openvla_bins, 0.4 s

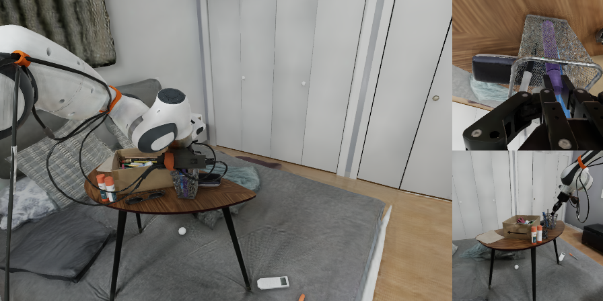R -149 65 958, -3 60 80, -100 3 -6, 16. Camera 567, -2 -91 -41

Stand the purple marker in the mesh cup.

128 128 128 128 128 128 1
